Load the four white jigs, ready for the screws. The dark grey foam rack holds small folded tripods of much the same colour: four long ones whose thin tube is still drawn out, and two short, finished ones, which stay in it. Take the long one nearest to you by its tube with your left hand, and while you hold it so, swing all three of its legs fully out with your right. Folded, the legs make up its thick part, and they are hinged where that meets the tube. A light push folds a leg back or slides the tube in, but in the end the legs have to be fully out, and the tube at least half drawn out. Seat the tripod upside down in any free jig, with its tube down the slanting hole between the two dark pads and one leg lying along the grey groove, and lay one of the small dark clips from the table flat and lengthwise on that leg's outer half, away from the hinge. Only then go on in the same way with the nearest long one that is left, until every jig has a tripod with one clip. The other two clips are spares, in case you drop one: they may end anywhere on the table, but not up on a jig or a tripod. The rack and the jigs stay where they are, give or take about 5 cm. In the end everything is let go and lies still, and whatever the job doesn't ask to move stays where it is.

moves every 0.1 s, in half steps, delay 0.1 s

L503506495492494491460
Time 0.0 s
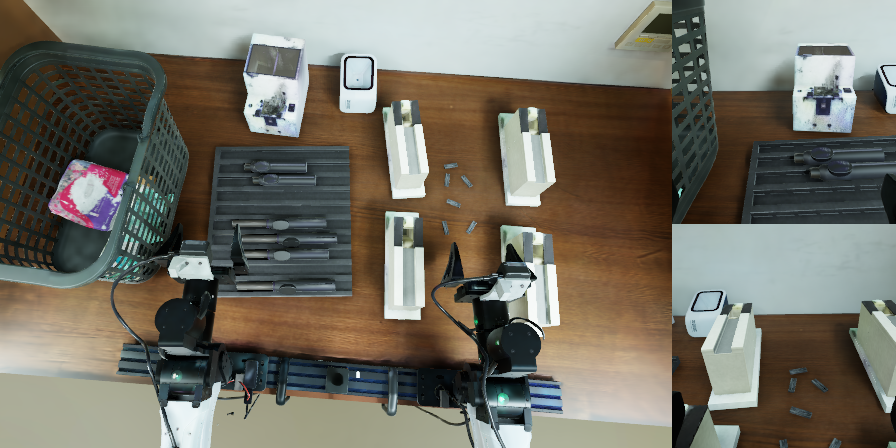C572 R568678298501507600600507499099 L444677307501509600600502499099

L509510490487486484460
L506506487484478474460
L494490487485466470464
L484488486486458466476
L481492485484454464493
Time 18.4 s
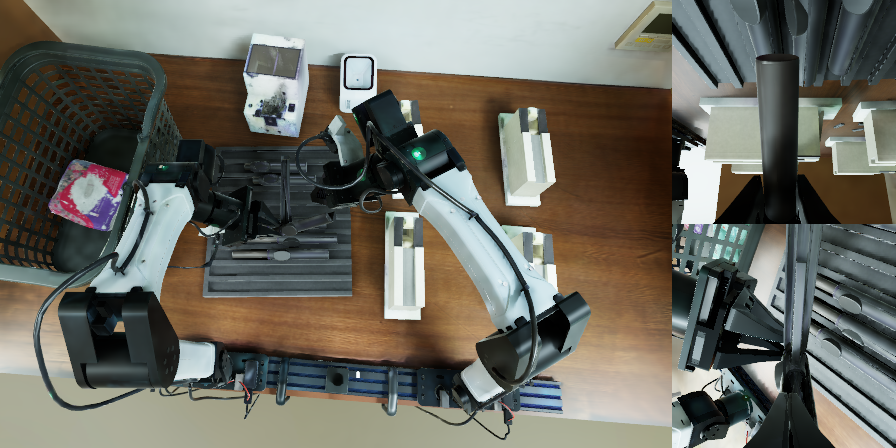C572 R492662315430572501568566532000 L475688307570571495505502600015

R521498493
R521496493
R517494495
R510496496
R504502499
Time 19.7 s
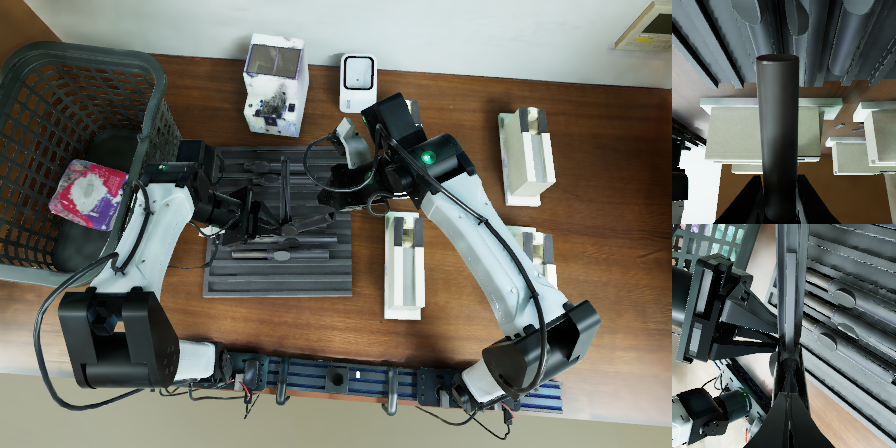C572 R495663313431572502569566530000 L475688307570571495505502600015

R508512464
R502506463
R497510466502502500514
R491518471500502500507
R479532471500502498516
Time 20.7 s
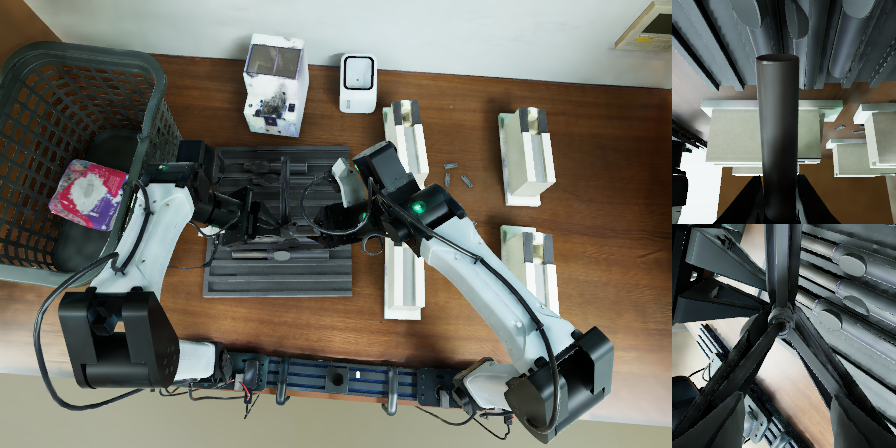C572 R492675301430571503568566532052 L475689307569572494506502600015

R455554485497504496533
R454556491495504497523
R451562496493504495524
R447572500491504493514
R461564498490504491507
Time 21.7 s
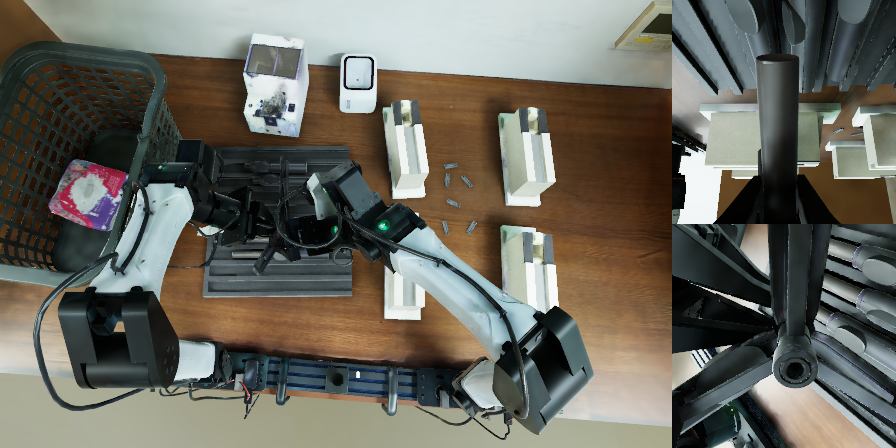C572 R482683301429570504567567532098 L474689308569572495506501600015

R546470495497502494500 L504494501
R530456507507500503500 L504496501
R509462519522488509500
R501472520532478507500 L494506501501502508490
R498480523540470508500 L492506501501502508490
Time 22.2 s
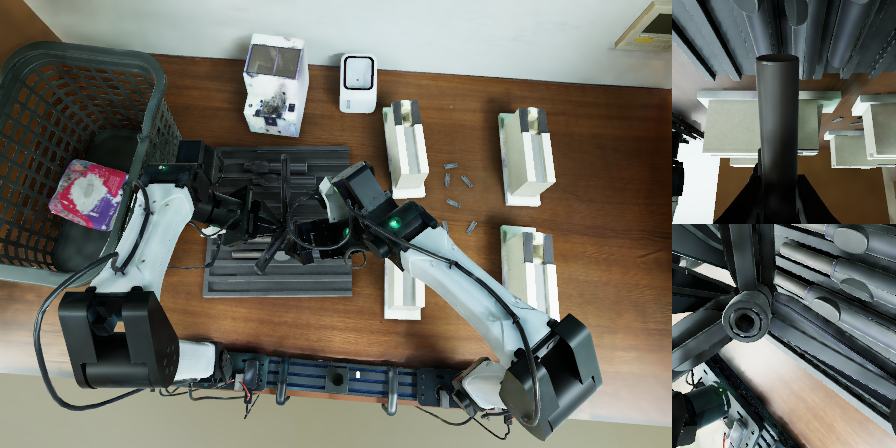C572 R489683299433574501571563533098 L476688308572569495505502600015

R496484525542466509500 L492506501501502508490
R498492525544464507495 L492506503501502508490
R500500522541464505495 L492506503501502506490
R499510516539462504490 L494504503
R497516517539462504493 L496502503
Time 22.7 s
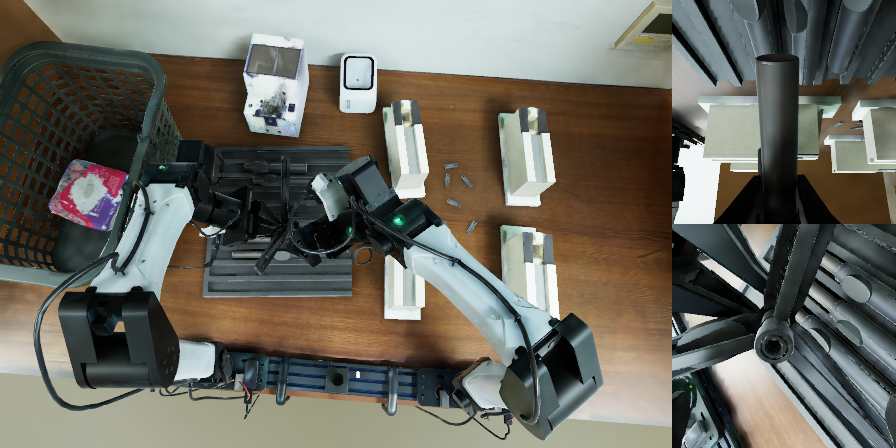C572 R488681303430571506559553562090 L475688308570571495505502600015

R494520513537462502490
R494524511537462502493
R491524508537462502490
R489522508537462502493
R488522504535464500491
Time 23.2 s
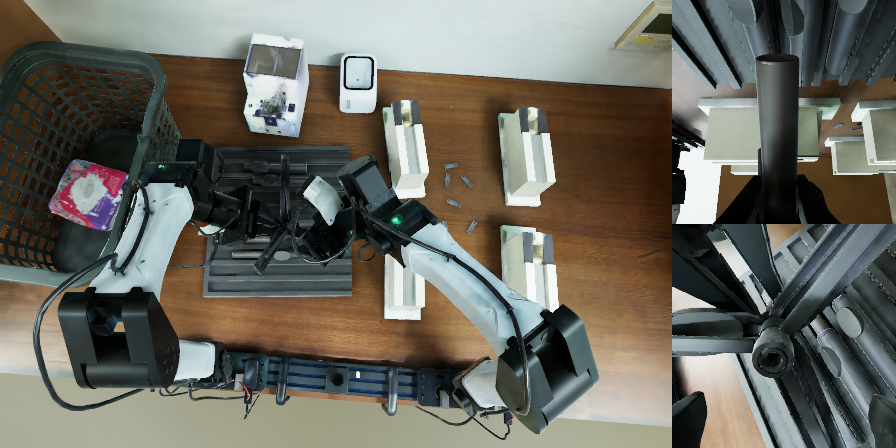C572 R487684305427568507542535584074 L475688308570571495506501600015

R488522502533466501493
R488518500527472502500
R488518498525472502493
R486520498525472502494
R485518496523474502500
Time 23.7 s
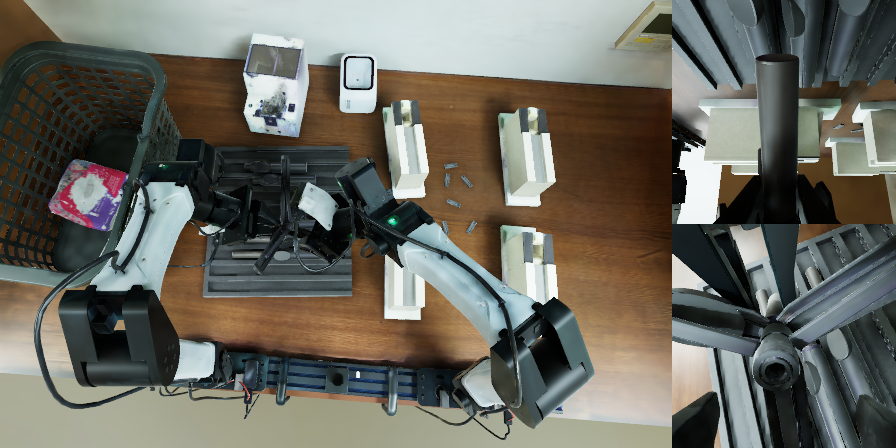C572 R485686307426566509527518595062 L475688308570571495506502600015

R489516494512482502500
R490512491506486501500
R490508491500490502500
R491508493500492502500
R491506493498494502500
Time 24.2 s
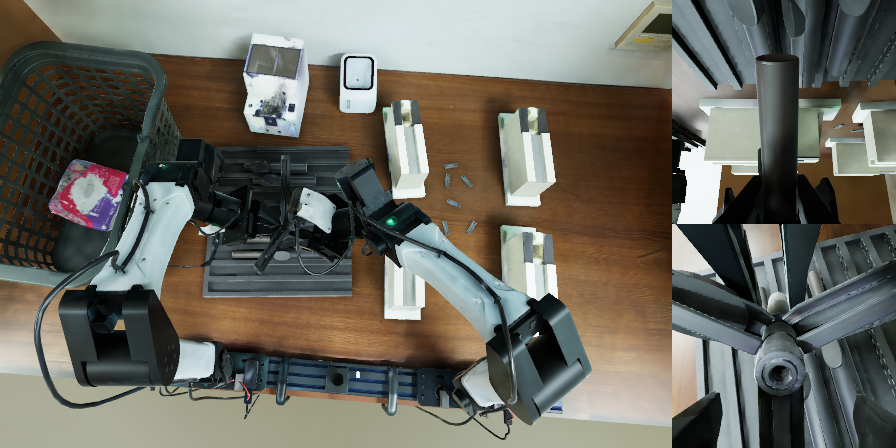C572 R485687307425566508521511597062 L475688308570571495506502600015

R491506493
R493504493
R493502495
R495500497
hold
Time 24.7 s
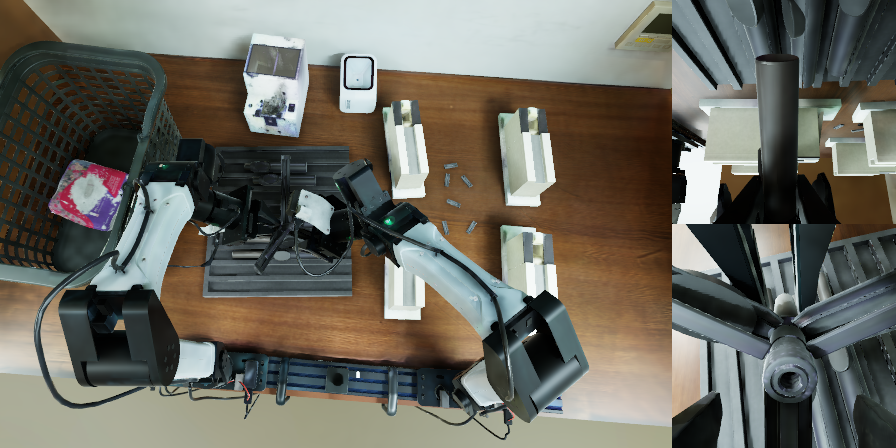C572 R484688306425565506519512598062 L475688308570571495506502600015

hold
hold
hold
R502502502500500500460
R502502502500500500460
R502502500500500500460
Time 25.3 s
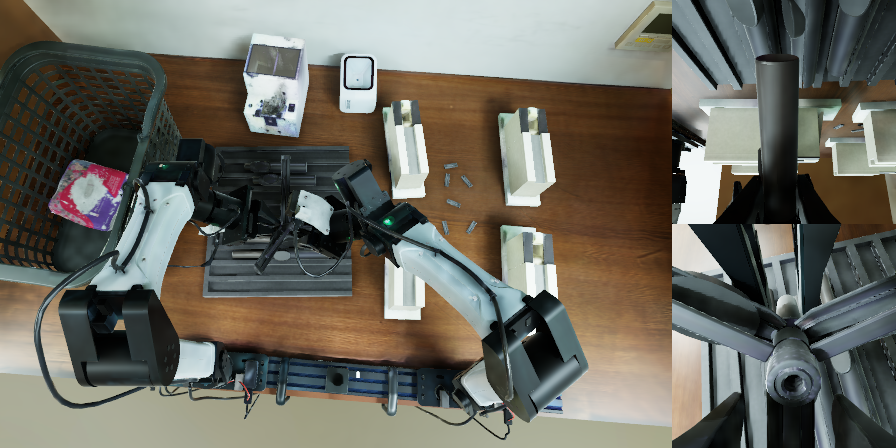C572 R484688306424565506518512598024 L475688308570571495506502600015

R502500502500500500476
R502500500500500500482
R500500500500500500482
R500500500500500500482
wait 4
L500500500502500500521
L500500500500500500521
L502500498500500500517
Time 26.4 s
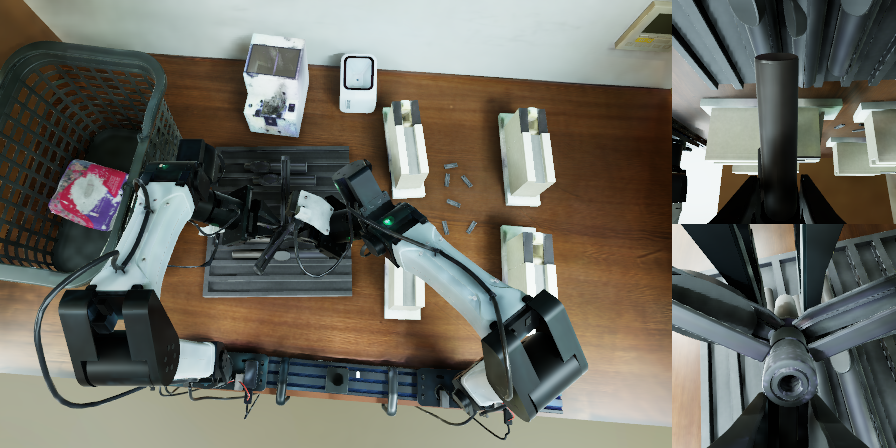C572 R484689306425566506518512598019 L475688308570571494506502600034

R500496502
R500494502
R500494502
R500494502 L488492500
R500494502 L478482500
R516478499 L470472503
R532462499 L464470506
